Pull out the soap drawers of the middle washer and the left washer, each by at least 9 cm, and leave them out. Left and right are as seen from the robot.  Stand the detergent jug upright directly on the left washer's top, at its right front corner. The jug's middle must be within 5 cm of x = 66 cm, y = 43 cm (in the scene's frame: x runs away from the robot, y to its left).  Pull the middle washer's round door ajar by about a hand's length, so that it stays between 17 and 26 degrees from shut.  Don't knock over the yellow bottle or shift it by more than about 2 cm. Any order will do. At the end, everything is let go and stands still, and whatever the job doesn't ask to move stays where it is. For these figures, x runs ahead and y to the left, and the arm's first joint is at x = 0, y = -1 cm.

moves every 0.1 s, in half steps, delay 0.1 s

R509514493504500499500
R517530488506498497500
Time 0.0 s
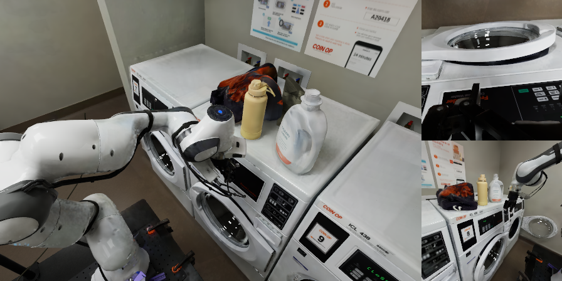C544 R511675385502599516437489577084e411584310

R537562473514496496500
R550588462520492496500
R562612452525492493500
R570628447527492491500
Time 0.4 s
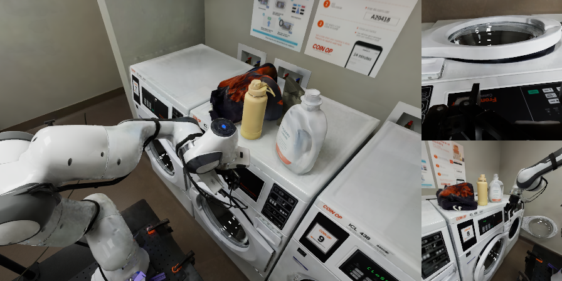C544 R517685380505597524435485575084e415583310

R574636450525492487500
R577640454522494481500
R581642458515496476500
R576632464509498477500
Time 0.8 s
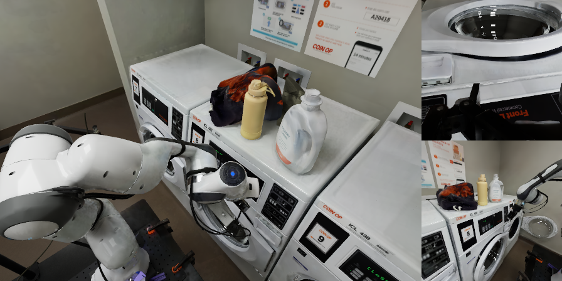C544 R526702373510593536433479571084e426583314

R563604470501498478500
R561588474497500478500
R562568480495500478500
R570574479497502474500
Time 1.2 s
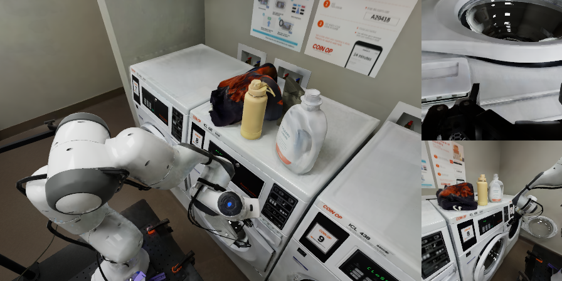C544 R533719369519589541432482571084e440583326

R566568478495502476500
R572582477495504472500
R576594480494504469500
R571588485494504470500
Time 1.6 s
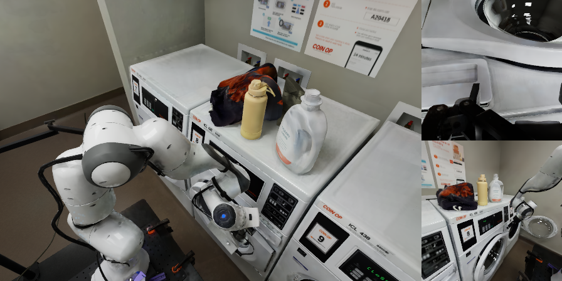C544 R539729366531586540433489574084e448587341

R565578486493502475500
R549550490494500485500
R538526495497498490500
R528506500499498492500
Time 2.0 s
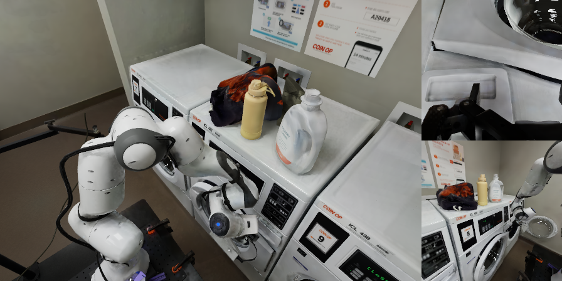C544 R545741363539584537434498575084e456594354

R524496501501500494500
R518492502501500494500
R516494502
R512496500
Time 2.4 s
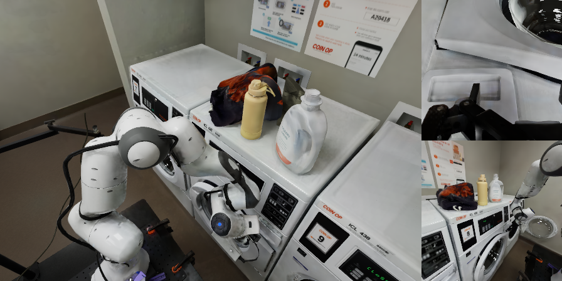C544 R547741363541584536434499575084e457595356

R508498501
hold
hold
hold
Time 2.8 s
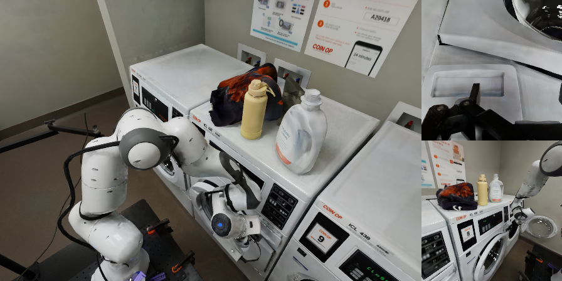C544 R548740363542583537434500575084e458595355

hold
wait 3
R504510501500500500460
R511518505500500500460
R519528510500500500460
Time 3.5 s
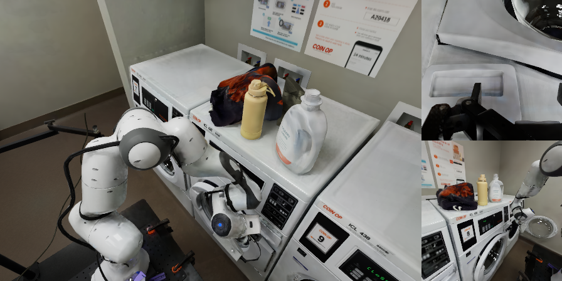C544 R548740364542583537434500575076e458596356

R528536511500500500468
R530538514498500500477
R530540516498500500486
R528534515
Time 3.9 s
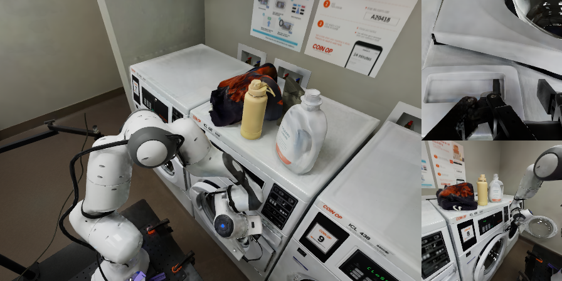C544 R551744366542582538434499575040e461599359

R524530513
R517520508
R512512502
R508506501
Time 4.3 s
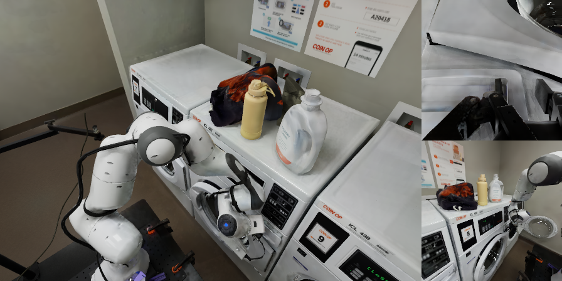C544 R554748368542583538433500574038e463603363

R506500499
hold
R502498500500502502463
R502500500500502502463
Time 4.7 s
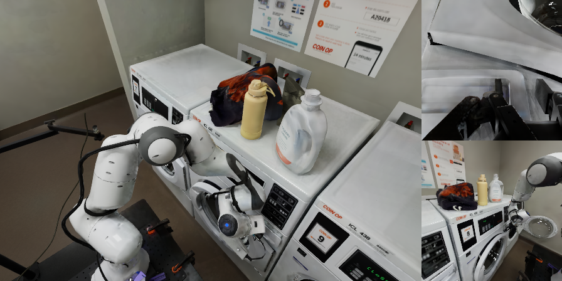C544 R554749368542583537433501574036e464604364

R500500500500502502466
R498500500500502502476
R498500500500502502478
R498500500500502502478
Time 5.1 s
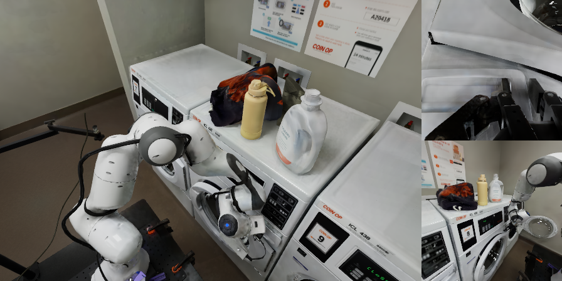C544 R555748368542583537433501574023e464604364

R498500500500502502478
hold
hold
hold
hold
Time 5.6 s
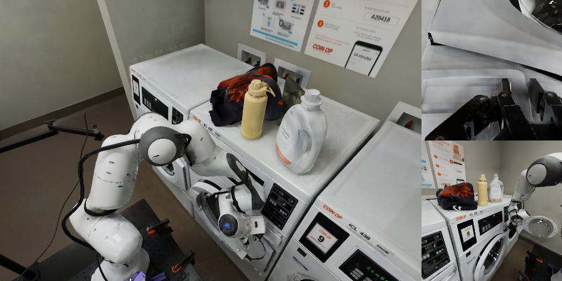C544 R555748368542583537434500575023e464604364

R489502491
R478502483
R457502465
R437504445
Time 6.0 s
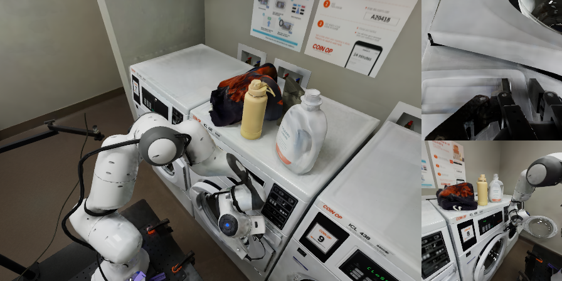C544 R554748368542583537434500575023e464604363

R414506426
R401506416
R401506416
R405506419
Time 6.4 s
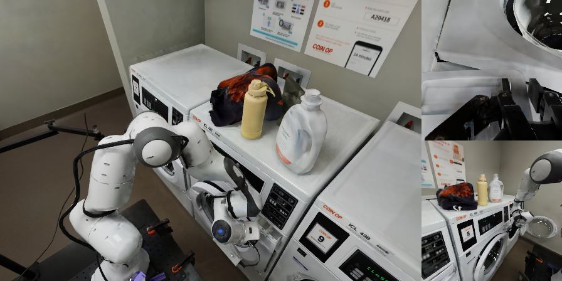C544 R547749361541583537435499576023e462601360

R421504433
R437504445
R455502461
R468502474499496496490
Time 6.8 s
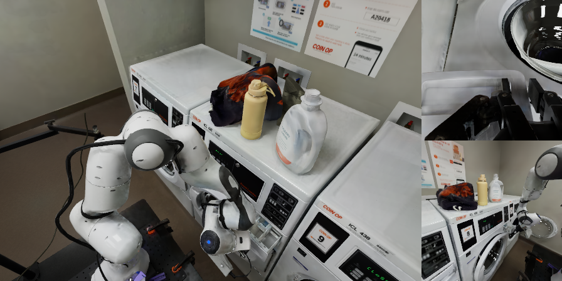C544 R538749353541584537435498576023e461597356

R478500483499496496490
R482500486499496494490
R482500486499496494490
R482500486499496494490
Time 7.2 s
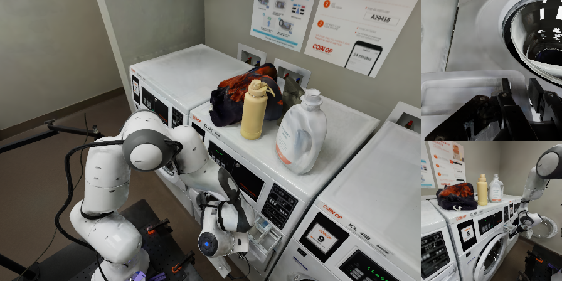C544 R536749352541584537435498576023e460597355

R484500488499496496490
R489500491
R496500497
hold
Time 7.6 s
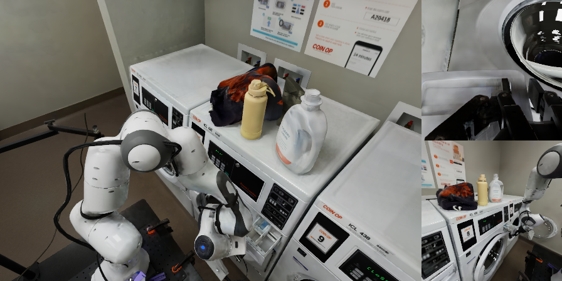C544 R534750350541583537435499576023e460596354

R502500504
R502500504
R502500504
R503500506
